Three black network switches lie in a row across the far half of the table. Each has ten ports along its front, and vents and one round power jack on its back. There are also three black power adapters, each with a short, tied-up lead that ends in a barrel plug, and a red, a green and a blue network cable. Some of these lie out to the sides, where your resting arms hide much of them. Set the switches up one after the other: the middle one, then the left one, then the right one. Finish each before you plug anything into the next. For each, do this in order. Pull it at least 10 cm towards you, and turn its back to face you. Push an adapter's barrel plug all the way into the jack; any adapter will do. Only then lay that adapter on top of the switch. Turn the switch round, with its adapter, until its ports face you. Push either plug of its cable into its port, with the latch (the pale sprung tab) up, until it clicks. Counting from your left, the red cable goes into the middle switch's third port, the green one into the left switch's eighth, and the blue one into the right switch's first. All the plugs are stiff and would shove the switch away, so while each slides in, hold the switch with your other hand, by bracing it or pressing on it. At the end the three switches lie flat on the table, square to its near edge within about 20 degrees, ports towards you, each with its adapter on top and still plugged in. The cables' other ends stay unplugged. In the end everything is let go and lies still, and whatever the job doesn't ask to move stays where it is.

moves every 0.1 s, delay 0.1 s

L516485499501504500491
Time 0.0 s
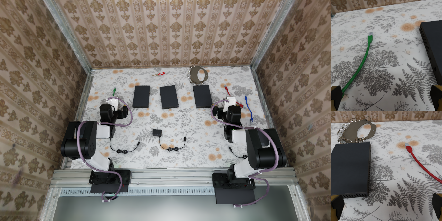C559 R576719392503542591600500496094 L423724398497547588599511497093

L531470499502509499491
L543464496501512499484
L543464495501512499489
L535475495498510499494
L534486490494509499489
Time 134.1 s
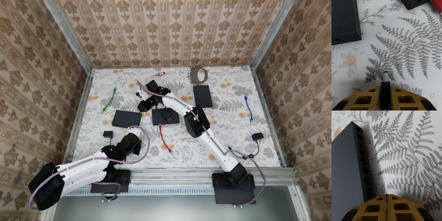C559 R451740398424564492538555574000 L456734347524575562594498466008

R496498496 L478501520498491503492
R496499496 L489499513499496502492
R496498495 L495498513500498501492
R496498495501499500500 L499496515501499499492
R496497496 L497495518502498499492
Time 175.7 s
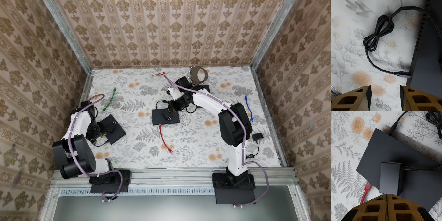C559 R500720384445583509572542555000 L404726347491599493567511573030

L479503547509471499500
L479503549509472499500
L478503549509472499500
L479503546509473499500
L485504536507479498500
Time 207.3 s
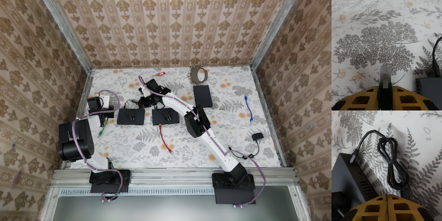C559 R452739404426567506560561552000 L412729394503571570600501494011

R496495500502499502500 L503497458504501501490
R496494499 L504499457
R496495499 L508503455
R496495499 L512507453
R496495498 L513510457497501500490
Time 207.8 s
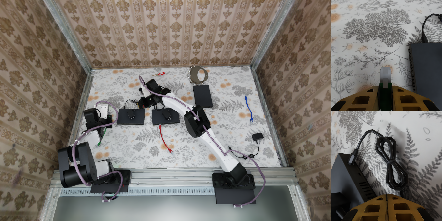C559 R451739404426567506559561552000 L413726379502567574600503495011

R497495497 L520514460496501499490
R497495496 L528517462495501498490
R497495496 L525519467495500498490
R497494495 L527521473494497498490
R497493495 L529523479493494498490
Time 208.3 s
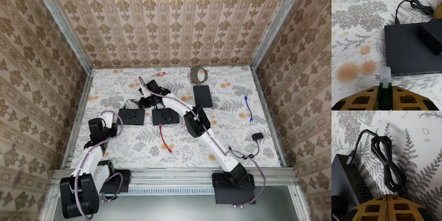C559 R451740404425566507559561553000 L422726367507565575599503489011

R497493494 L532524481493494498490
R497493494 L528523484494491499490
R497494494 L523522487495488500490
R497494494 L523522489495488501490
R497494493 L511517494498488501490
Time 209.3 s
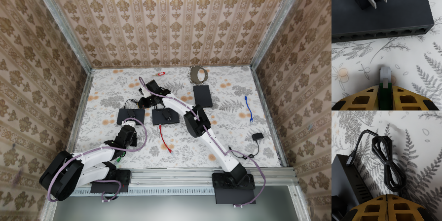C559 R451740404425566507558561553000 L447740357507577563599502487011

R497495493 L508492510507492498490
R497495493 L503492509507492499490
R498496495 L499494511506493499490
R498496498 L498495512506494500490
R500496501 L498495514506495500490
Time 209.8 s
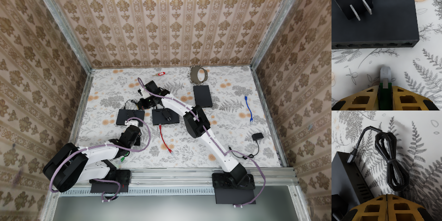C559 R450741402426567505559561553000 L450740359506576564599501490011

R500496502 L499494516506496500490
R500496502 L498493514506496500490
R500496502 L497493512505496500490
R500497502 L498494508505497500490
R501497503 L497495506504498501490
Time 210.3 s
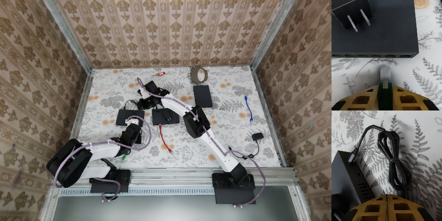C559 R450740401426567505559561553000 L451740361506576565600500491011

R501498503 L497496505504498501490
R500498504 L497496505504498501490
R500499504 L497497505504498501490
R500499504 L496498503503498501490
R500499504 L496500501
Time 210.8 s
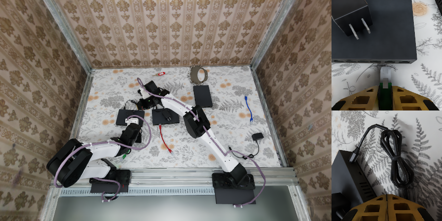C559 R450740401426567505559561552000 L451739363506574567600500492011

R500499503 L496501499
R500499503 L497502498
R500499503 L497503497
R500499503 L498503497
R500499502 L498503497
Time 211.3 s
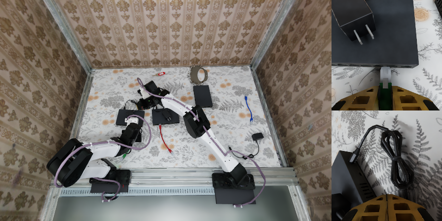C559 R450740401426567505559561553000 L451738364504572569600500493011

L498503497
L499502498
hold
hold
hold
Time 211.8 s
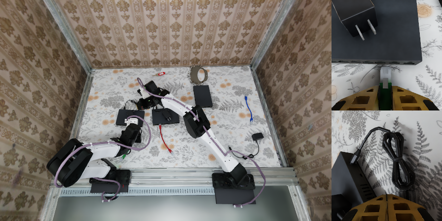C559 R450740402426567505559561553000 L450739363504573568600501493011

L498500501500502500490
L495500501500504500490
L494499502500506500490
L501498502500506499490
L507497502500506498490
L510498501500505497490
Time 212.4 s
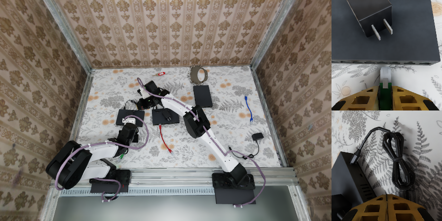C559 R450740402426567505559561553000 L446739363502573568600504493011

L509498501500504497490
L508498501500504497490
L508498501500503497490
L506498501500503497490
L504498501
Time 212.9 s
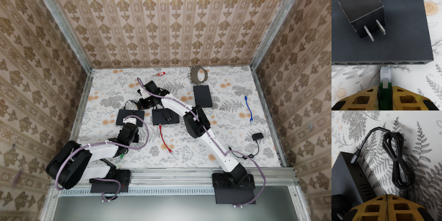C559 R450740402426567505559561553000 L447739363505573568599503490011

L503498501
L502498501
L501498501
L500498501
hold
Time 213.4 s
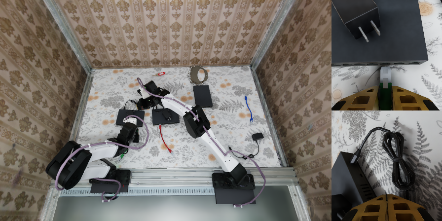C559 R450740402426567505559561553000 L448739363507573568599501488011

hold
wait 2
L499500502
L499501503
L500500504
L501501504
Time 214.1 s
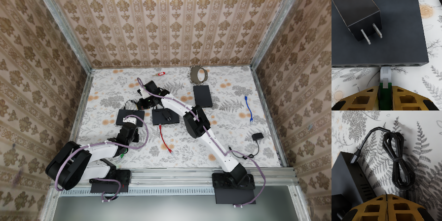C559 R450740402426567505559561553000 L448738364507573568599501489011

L501502504
L501502505
L502501505
L502500504
L503499504
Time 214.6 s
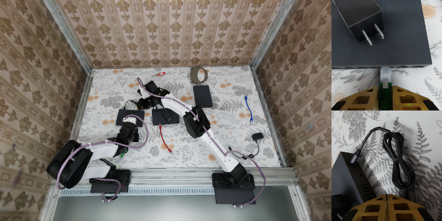C559 R450740402426567505559561553000 L448739364507573568599501489011

L503499504
L503499504
L502499503
L501499502
hold
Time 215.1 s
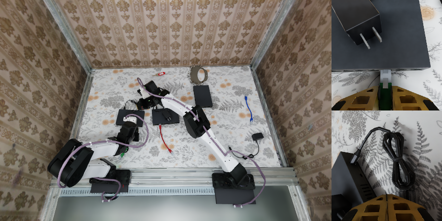C559 R450740402426567505559561553000 L448739365507573568599501488011

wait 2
R500503492499498499500
R500506483497497499500
R501508482497497499500 L500500501
R500508484496497499500 L501500502
R498511482495496498500 L501497506502500499490
R498515479494495497500 L502493510503499499490
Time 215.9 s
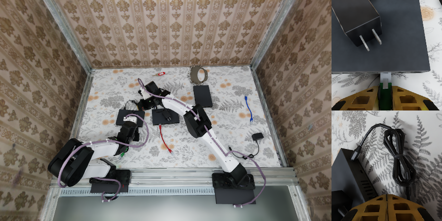C559 R451740400426567505559561553000 L448739366507573568599501488011

R498518476492495496500 L503489513505499498490
R498521473491494496500 L504486516507498497490
R498523470490494495500 L504483518508498497490
R499524468489494495500 L505481520509498496490
R499526467488494494500 L505479521510498496490
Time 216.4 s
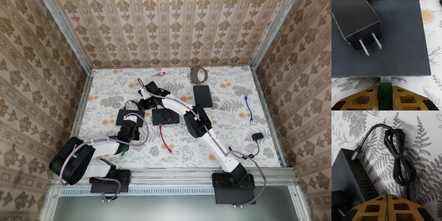C559 R451740400426567505559561553000 L449739367507573568599501488011

R499527465488493494500 L506478522511498496490
R499529463487493494500 L506475524512497495490
R499530461487493494500 L507473526513497495490
R499531460486492493500 L507472526514497495490
R499531460486492493500 L507472526514497495490
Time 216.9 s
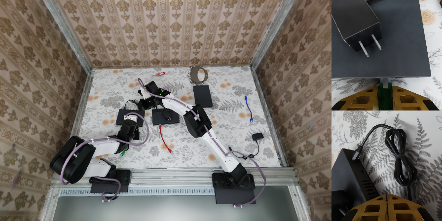C559 R451739401425566506558561553000 L449739367507573568599501488011

R499531460486492493500 L506473525514497495490
R499531459486492493500 L506472525514497495490
R499531459486492493500 L506472525514497495490
R499531459486492493500 L506472524513497495490
R499531459486492493500 L506472524513497495490
R499531459486492493500 L506472524513497495490
R499531459486492493500 L506472524513497495490
R499526467489494494500 L504483514508498497490
R499519476491495496500 L501494503503499499490
R499517479492496496500 L500499498501500500490
R500510489496497498500 L500499497
R500503499499499499500 L500500497
R500502499 L500500497500500500514
R500502499 L499500497500500500511
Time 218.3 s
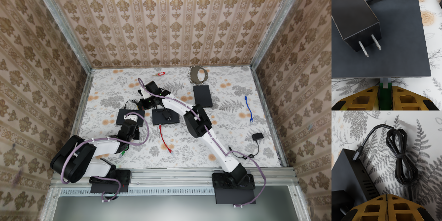C559 R451739401425566506558561553000 L449739368507573568599501488012

R505489500500499500500 L500497498501500499512
R510478500500499500500 L501493498503500499500
R512471500501499500500 L501491499503500498500
R516460500 L501490499503500498500
R521456502502498501500 L500492497
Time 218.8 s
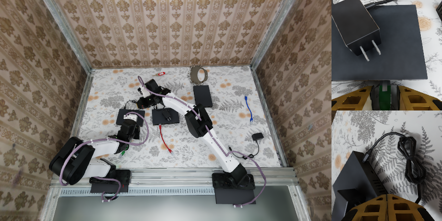C559 R451733401424565507558561554000 L449737368509571570599500488024

R525462502 L500494496501500499500
R531472505502498497514 L499496495
R536480507503498494506 L499499494
R533488506503498493500 L498501493
R537494510505498490500 L498501492
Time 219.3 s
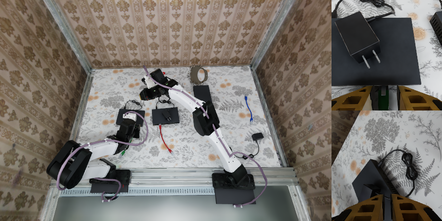C559 R459716405424564511557559557006 L450734369510568572599498488024

R540498515507498488505 L498500492
R543499521510499486505 L499500492
R533496518509499489505 L499501493
R535499519509499488506 L498501493
R538502518509499487505 L498500494
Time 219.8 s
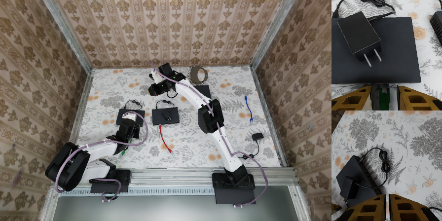C559 R472714412430570516562548562006 L449733368510569572599498488024

R543506520510500485500 L499499494
R536508516508500487500 L499499494
R539505518508500486500 L498500494
R540503518509500485500 L498499494
R545501521510500484500 L499499494
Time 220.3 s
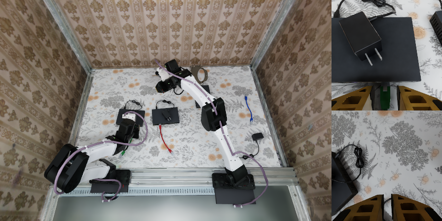C559 R484715419439576523567535565010 L449733368510569572599498488024

R537502517508500487500 L499499494
R539501518508500486508 L499499494
R540501519509500485508 L499499494
R544501522511500484505 L499499494
R537503517508500487500 L499499494
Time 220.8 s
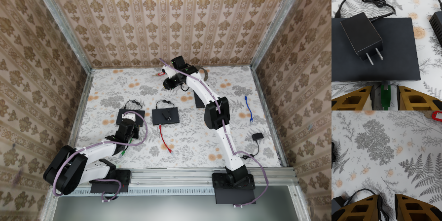C559 R497715426449580531571519568017 L449732368510569572599498488024

R540505517507500486505 L499499494
R542505518508500485500 L499499494
R546506520509500483500 L499499494
R537505515507500486500 L499499494
R539509515506500486500 L499500494
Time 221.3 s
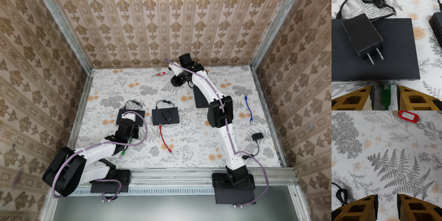C559 R510716433460582540573503568022 L449731368510569572599498488024

R541513516506500485500 L499501493
R545517518506499483500 L499501493498499502500
R538513516506500486500 L499502493
R536517516505500487508 L498502493497499502500
R532523514504500487508 L497502494497498502500
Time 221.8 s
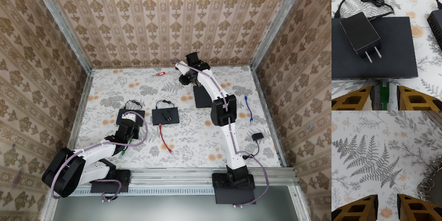C559 R523719438471585545572489568024 L449731367510570571599499487024

R530524513503499488500 L497502494497498502500
R528525513502499488500 L496502494498498502500
R526525512502500489500 L496503493498498502500
R519524509501500491500 L496503493498498501500
R515529507499500493500 L496502494
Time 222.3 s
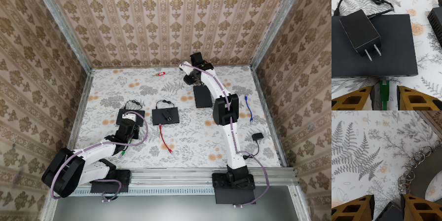C559 R531721442478585548570480568029 L449732366510571570599499487024

R512532504497500494500 L496502495498498502500
R512535503497500494500 L496503495498498502500
R513538502496501494500 L496503495498498502500
R513540502495501494500 L497502497
R513540502495501494500 L497501498
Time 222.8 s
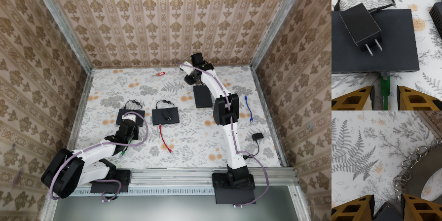C559 R532722442479585549569477568029 L449732365508572569599500488024

R513539502496501494500 L498501499
R512537502496501494500
R511535502496501495500
R510533502496501495500
R510533502496501495500
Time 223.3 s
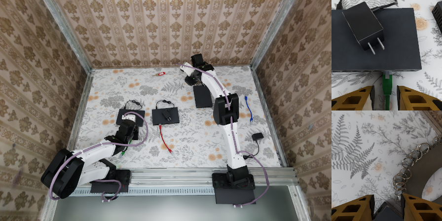C559 R533724442480585549569477568029 L448732365507572569599501489024

R510533502496501495500
R509529501496501496500
R506517501498501497500
R503503501
R500495501
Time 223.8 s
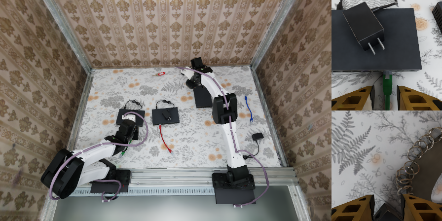C559 R535733442484588545569477569029 L448732365507572569599501489024

R498495501
R498496500
R498496500
R498496500
R498496500
R498496500
R498496500
R498496500
R499497500
R499497500
R499497500
R499497500
R500497500
R500497500
R500497500
R500497500
R501503499499500500500
R502508499
R502510498
R502513498498500500500
R502515497
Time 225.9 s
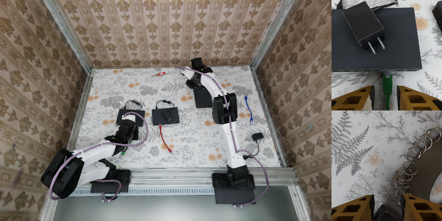C559 R536734443485588545569476568029 L448733365507572569599501489024

R502514499498500500500
R502514498
R503517498497501499500
R503520497496501499500
R503521497496501499500
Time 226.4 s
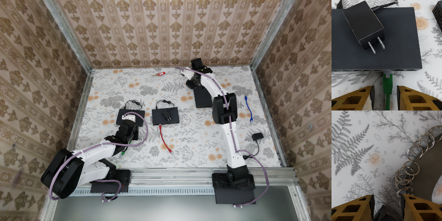C559 R536735443485588546569476568029 L448733365507572569599501489024

R503521497496500499500
R503521497496500499500
R503521497496500499500
R503520497496501499500
R503521497496501499500
R503520497496500499500
R503517497497500500500
R503509498
R502501500
hold
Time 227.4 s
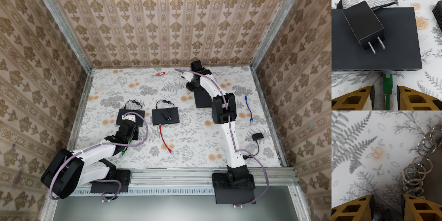C559 R536740442486589543569478569029 L448733365507572569599501489024

hold
hold
hold
hold
hold
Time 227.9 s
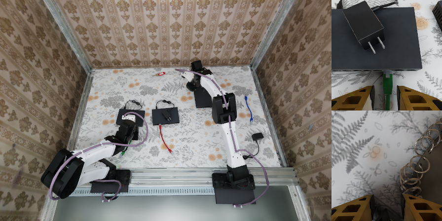C559 R537740442486589543569478569029 L448733365507572569599501489024

R501485501502502501500
R503471503504503502500
R512475502502506502500
R520479500499510502500
R530482494496514502500
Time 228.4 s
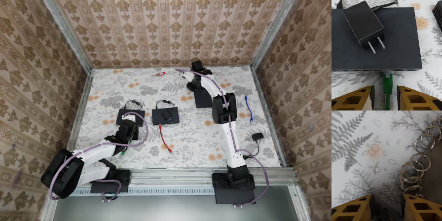C559 R538741442486589543570479568029 L448733365507572569599501489024

R537484487493518501500
R543487482490521501500
R548488478488523501500
R547487476488524501500
R545487474488524501500
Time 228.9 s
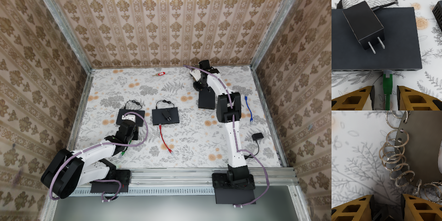C559 R551741441491592539583486554030 L448733365507572569599501489024

R541486471488524500500
R538486469488523500500
R535485466487523500500
R535484464486524500500
R534478466487524500500
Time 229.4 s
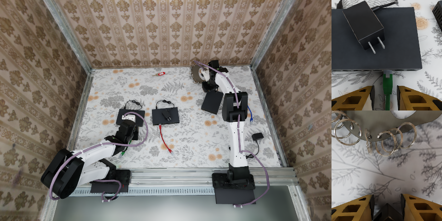C559 R565742435497595530594493532030 L448733365507572569599501489024

R533473468488524499500
R531474463486524499500
R529476459485524499500
R526479454484524500500
R524481450483523501500
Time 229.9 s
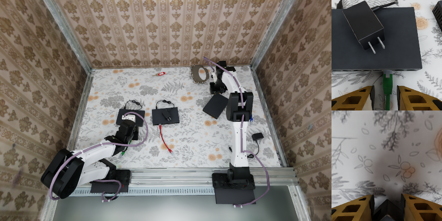C559 R576742426501599516600498507030 L448733365507572569599501489024

R520482447483524503500
R517482447484524504500
R514482450487524504500
R512481454489523504500
R509481456491523504500
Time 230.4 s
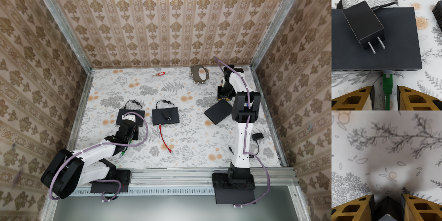C559 R585742411501600501598500480030 L448733365507572569599501489024

R507481458493524505500
R504482456494524505500
R502482458496524505500
R500482463497522504500
R498483468498521504500
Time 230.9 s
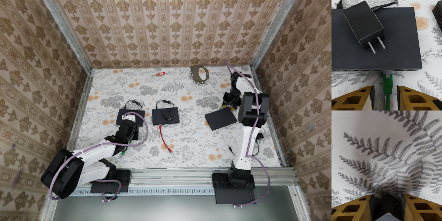C559 R590742395496600492589500455030 L448733365507572569599501489024

R497483477499517503500
R496484483500513502500
R496482490500508502500
R496481494500506502500
R496477494499504502500
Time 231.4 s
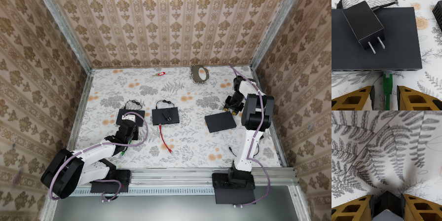C559 R591741389494599492581500442030 L448733365507572569599501489024

R497473493498503501500
R498465489496501500500
R499457486494500500500
R499461485494500500500
R498467484494500500500
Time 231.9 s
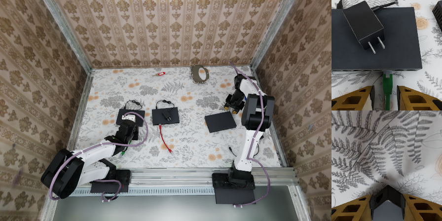C559 R591738390494599491581500441030 L448733365507572569599501489024

R498474483495500500500
R498477485496500500500
R498477487497500500500
R499477488497501500500
R499480489497501500500
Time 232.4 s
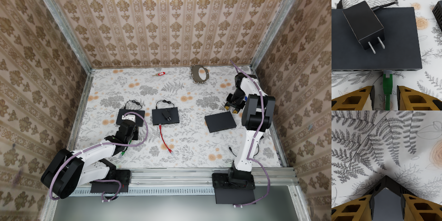C559 R590735388493599489581499441030 L448733365507572569599501489024

R499486491497500500500
R499495491496500500500
R499500492496500500500
R500502496
R500502499
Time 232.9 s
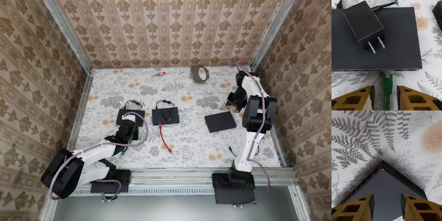C559 R590730386493599487581498441030 L448733365507572569599501489024

R501502500
R501502501
R501502501
R501502501
R501502501
R501502501
R500502501
R500502501
R500502501
R500502501
R500502501
R500502501
R500502501
R501501498502493500500
R503501494503485501500
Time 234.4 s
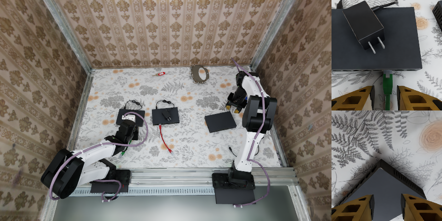C559 R590730385493599487581498441030 L448733365507572569599501489024

R504501490504478501500
R505498488506474501500
R507493491509473501500
R507492493510472501500
R507493493510471501500
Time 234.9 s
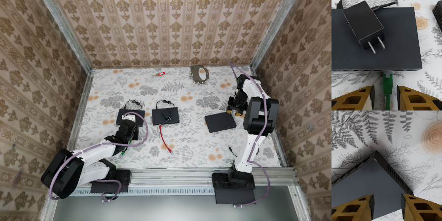C559 R591731381494599487592501462030 L448733365507572569599501489024

R506495492509471500500
R506496492509470500500
R506495493509470501500
R506495493509470501500
R506495493509470501500
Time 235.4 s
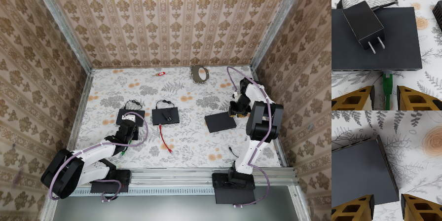C559 R593730376496600492600504494030 L448733365507572569599501489024

R505496493509470501500
R504496493509470502500
R503496493509470502500
R503496493510470502500
R502496493510470503500
